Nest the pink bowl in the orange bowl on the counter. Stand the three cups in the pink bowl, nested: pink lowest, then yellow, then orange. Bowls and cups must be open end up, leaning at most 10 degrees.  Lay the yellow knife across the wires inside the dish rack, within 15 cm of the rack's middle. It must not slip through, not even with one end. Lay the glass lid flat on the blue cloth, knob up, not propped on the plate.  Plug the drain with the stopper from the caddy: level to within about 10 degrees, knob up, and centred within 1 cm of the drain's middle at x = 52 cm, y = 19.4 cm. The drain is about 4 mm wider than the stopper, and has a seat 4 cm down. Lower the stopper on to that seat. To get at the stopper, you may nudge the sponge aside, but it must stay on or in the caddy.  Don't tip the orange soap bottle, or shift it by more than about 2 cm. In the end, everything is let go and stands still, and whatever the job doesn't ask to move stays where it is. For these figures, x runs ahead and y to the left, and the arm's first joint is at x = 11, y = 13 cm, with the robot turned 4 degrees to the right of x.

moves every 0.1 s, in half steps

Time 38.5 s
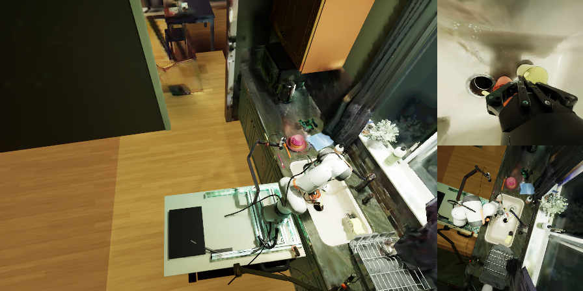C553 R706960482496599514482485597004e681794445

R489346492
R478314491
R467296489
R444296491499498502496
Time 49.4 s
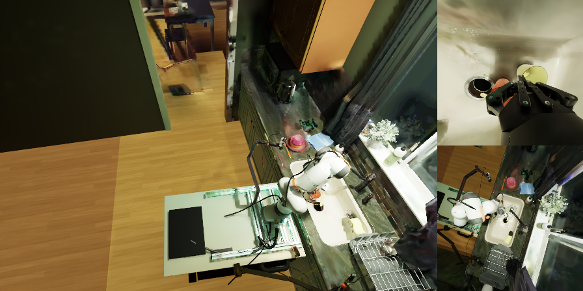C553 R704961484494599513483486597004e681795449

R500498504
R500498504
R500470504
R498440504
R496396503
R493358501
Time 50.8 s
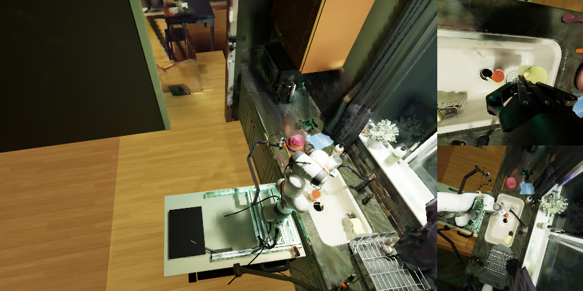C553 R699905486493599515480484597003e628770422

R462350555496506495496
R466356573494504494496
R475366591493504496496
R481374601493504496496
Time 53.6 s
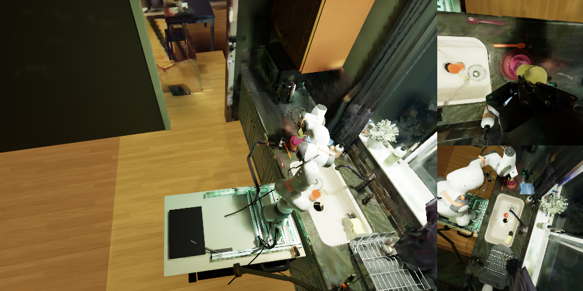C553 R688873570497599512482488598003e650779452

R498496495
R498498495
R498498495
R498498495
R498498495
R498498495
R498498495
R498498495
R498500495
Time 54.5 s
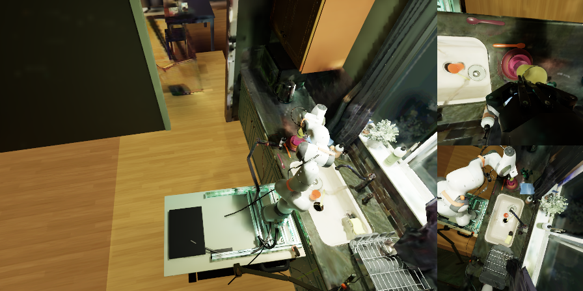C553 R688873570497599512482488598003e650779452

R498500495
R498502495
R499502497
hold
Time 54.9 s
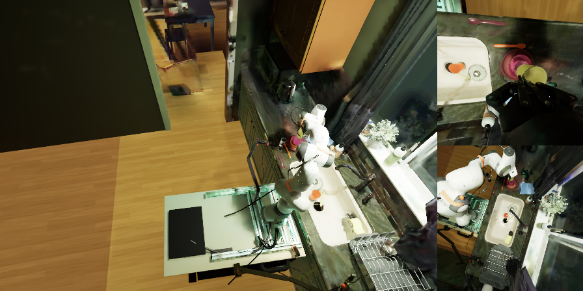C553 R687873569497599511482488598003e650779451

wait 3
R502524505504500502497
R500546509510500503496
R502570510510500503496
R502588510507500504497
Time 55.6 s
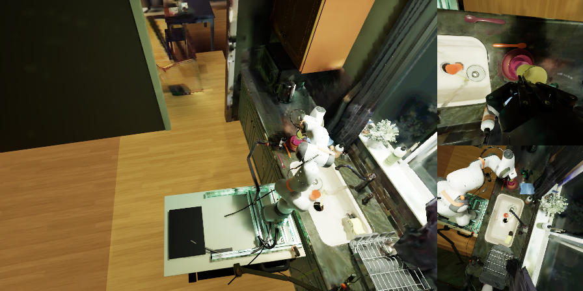C553 R687878569497599513482487597003e650779452

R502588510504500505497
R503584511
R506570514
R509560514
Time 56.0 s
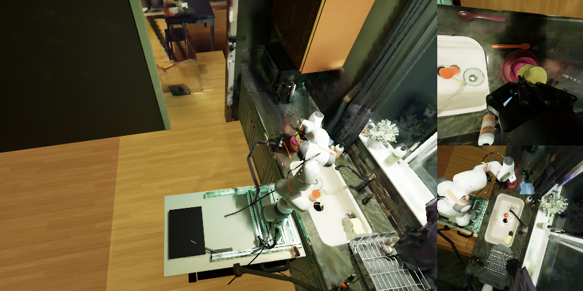C553 R686889568495599514483486598003e653781454

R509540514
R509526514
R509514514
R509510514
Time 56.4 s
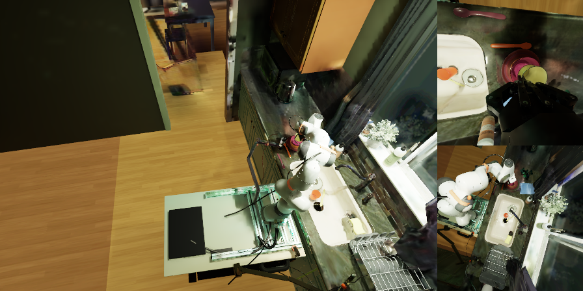C553 R686892569495599514483485597003e654782455

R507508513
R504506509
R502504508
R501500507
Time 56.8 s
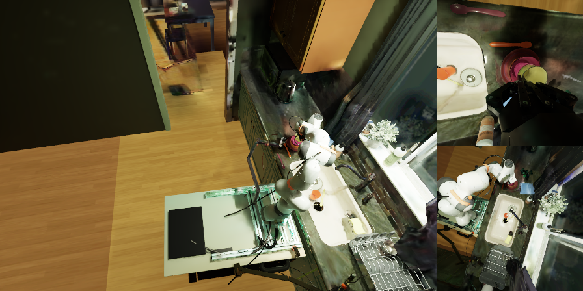C553 R687894569496599515483485597003e654782455

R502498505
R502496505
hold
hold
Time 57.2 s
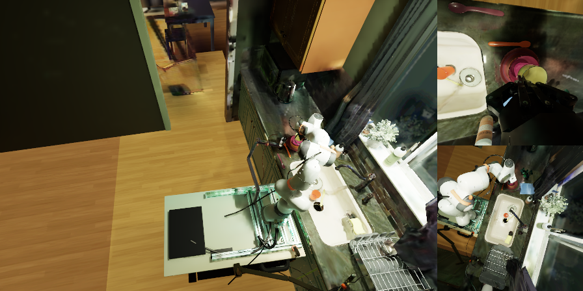C553 R687893571496599515483484597003e655783456

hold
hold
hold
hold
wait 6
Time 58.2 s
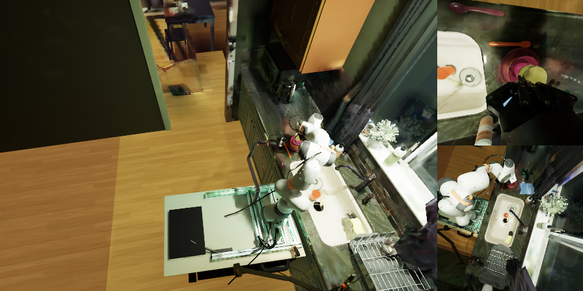C553 R687893570496599515482484597003e655783456

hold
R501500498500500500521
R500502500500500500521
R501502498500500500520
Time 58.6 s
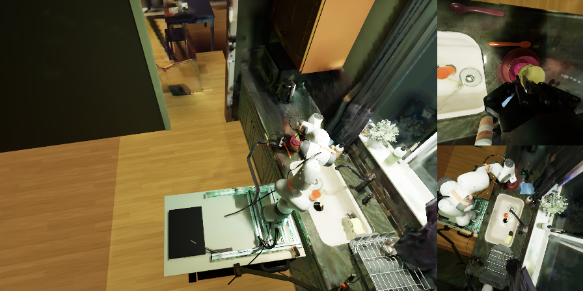C553 R687893570495599515482485597019e655783456

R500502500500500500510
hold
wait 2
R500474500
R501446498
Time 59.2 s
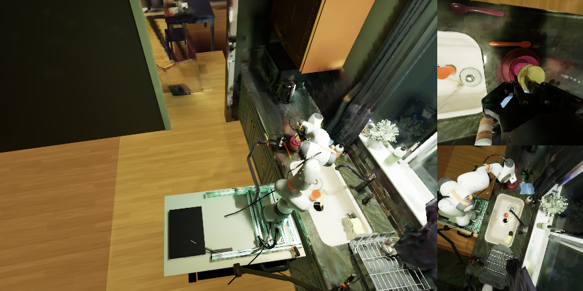C553 R687892570495599515482485597024e654782456

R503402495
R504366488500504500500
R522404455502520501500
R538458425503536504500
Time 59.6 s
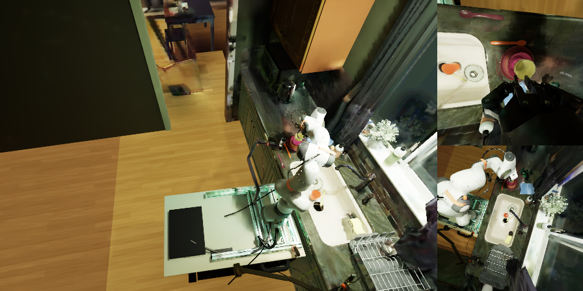C553 R690878570497599515485485598024e651780452

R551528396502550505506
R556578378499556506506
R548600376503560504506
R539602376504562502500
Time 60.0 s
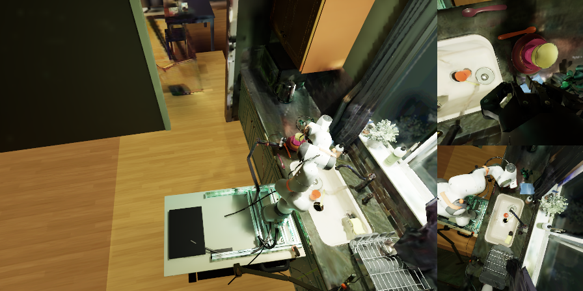C553 R700888555499599513508487599031e651778447

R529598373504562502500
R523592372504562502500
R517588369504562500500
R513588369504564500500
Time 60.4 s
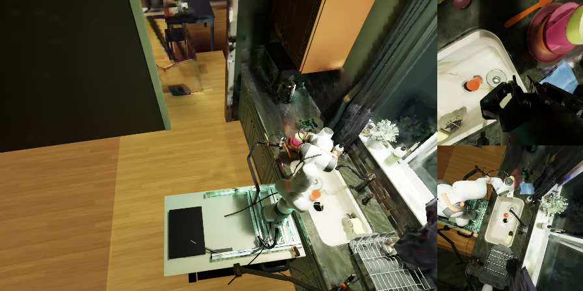C553 R706904538501599512535488593032e651777445

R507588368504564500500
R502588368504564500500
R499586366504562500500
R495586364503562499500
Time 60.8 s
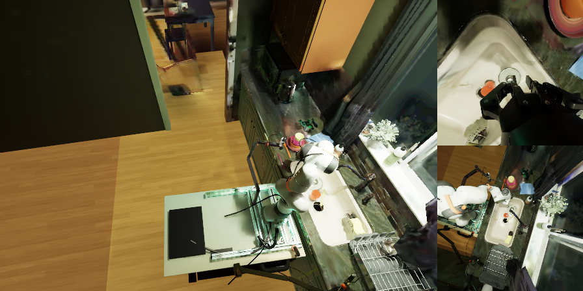C553 R708918519503599511559489580032e653777443

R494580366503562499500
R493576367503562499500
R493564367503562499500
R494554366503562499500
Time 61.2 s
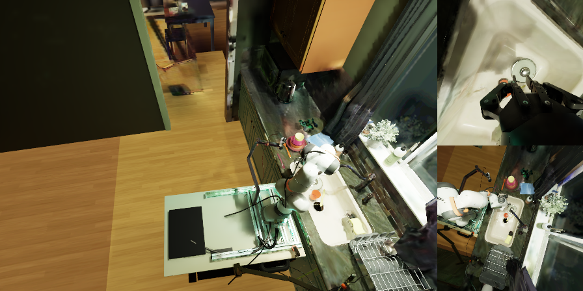C553 R708930501505599510579490560032e655777442

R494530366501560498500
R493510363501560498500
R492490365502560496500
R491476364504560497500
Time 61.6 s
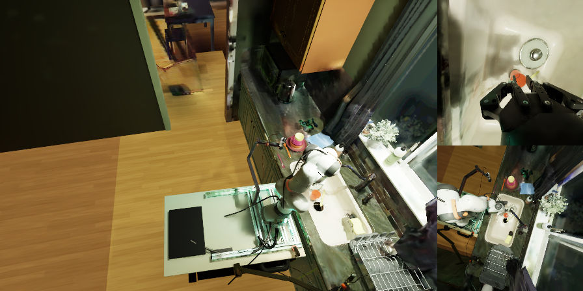C553 R709935482507600506592492537032e656777440

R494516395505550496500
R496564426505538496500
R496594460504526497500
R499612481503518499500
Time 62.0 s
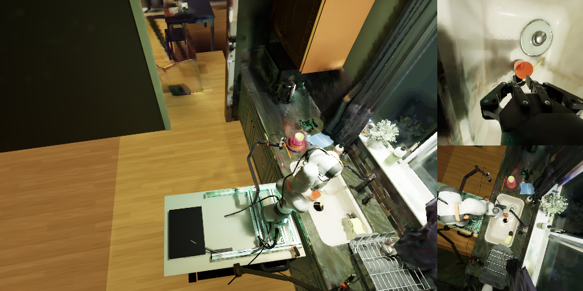C553 R709940471509599505597490523032e660779440

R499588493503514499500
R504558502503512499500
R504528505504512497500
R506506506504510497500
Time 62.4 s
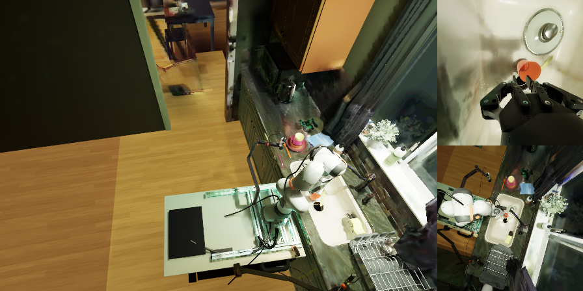C553 R709950470508600504597491522032e670786446

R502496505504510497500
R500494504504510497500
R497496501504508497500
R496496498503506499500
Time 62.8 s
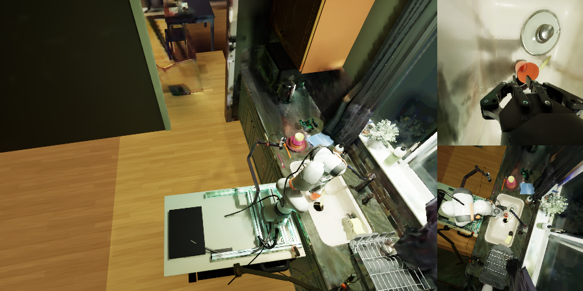C553 R710950471509599506598490519032e670786446

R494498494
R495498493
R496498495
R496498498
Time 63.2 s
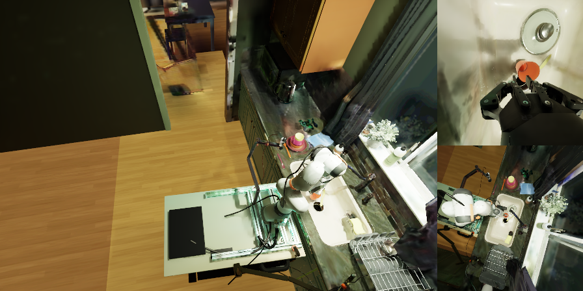C553 R709950470509599506598490517032e671786446

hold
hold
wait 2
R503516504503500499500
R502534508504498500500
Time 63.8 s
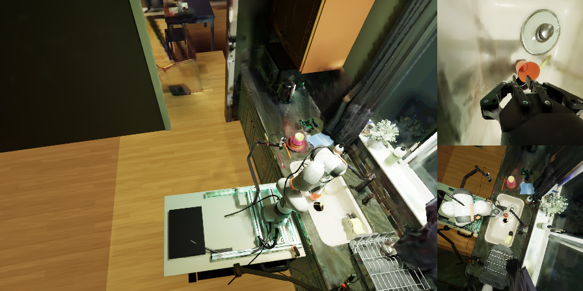C553 R709950471510599507598489517032e671786446

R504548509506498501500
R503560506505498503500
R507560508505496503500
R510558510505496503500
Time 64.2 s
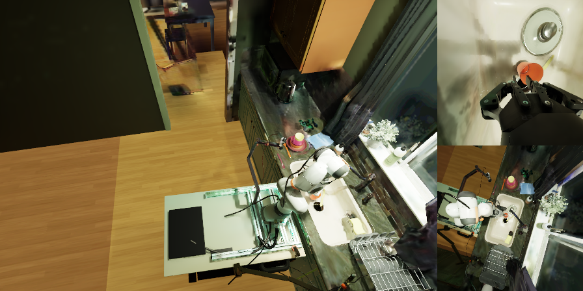C553 R708955471509599509598489515032e677790446

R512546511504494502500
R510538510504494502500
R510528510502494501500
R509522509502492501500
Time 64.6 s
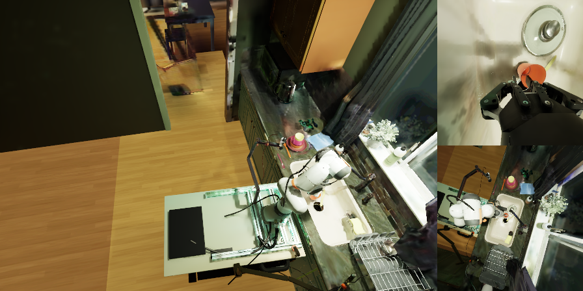C553 R709958471509599510598490515032e681794446

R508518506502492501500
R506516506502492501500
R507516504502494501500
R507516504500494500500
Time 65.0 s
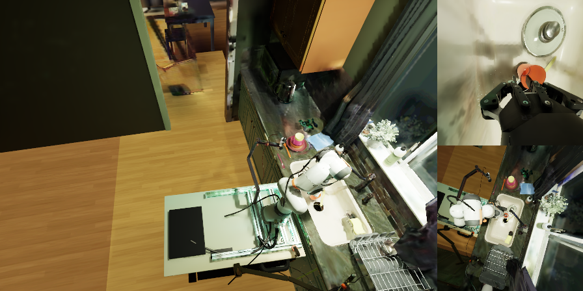C553 R709958472509599511598490516032e681794446

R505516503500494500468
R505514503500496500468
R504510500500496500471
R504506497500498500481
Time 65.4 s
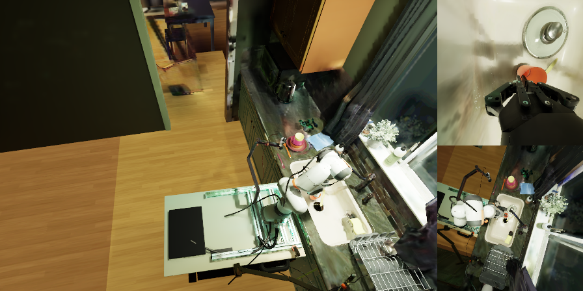C553 R710961473508599511598490518007e683796446

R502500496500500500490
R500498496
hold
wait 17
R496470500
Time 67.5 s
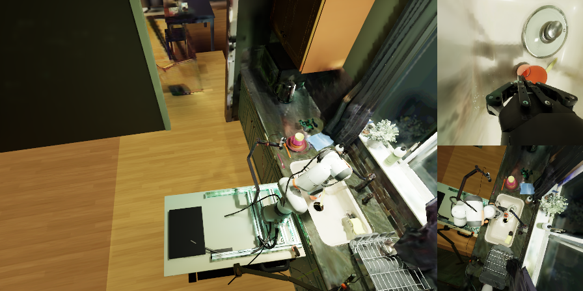C553 R710961472508599511598490518004e683795445

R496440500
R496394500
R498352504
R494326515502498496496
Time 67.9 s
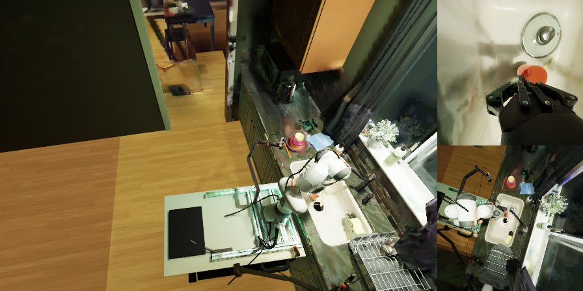C553 R710950473506599511598492519004e674787441

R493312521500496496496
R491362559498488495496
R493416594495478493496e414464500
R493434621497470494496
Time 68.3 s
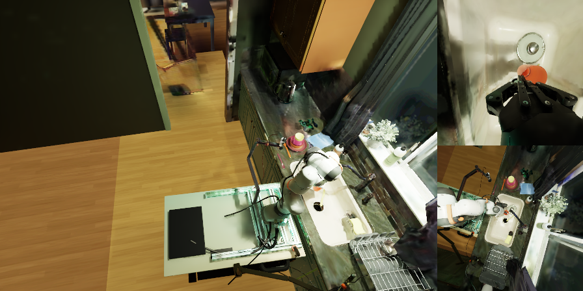C553 R709931480508599511596490526004e654775433

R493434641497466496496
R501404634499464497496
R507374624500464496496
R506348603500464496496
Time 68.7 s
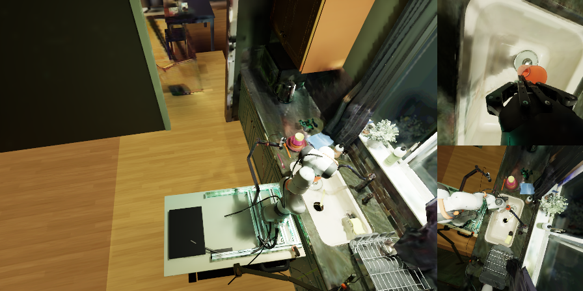C553 R708920497507599510590490542004e646773435

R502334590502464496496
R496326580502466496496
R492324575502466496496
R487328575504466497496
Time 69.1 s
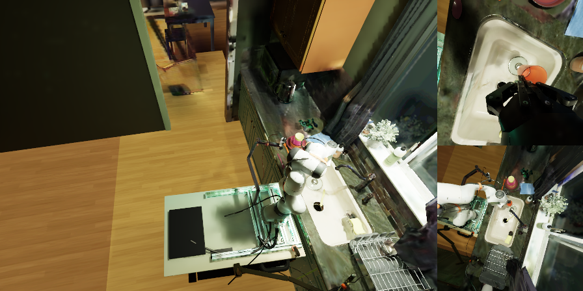C553 R709897505507599509582489556004e629771432

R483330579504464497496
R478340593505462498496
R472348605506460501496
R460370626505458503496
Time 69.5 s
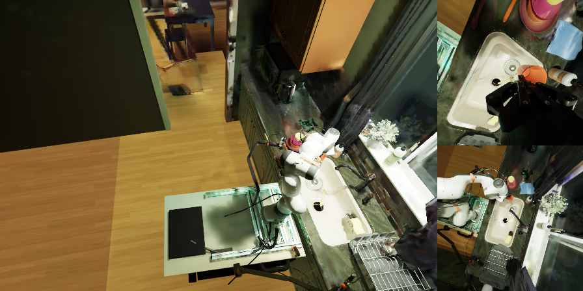C553 R706874515509599509571488569004e620771429

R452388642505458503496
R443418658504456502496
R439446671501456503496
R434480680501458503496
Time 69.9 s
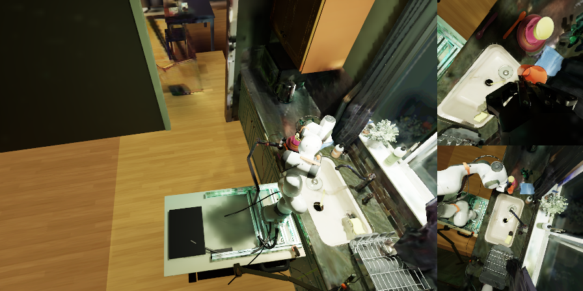C553 R697862532509599510555486582004e623771430

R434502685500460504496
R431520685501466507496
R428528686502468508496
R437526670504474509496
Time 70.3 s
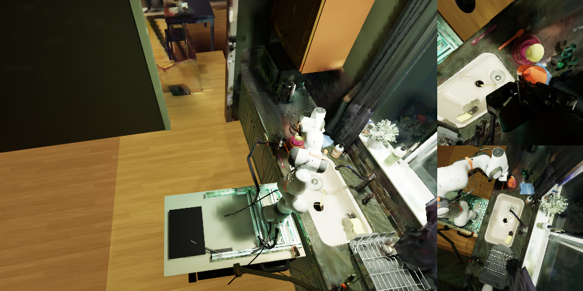C553 R688864553509599509539488591004e635772438

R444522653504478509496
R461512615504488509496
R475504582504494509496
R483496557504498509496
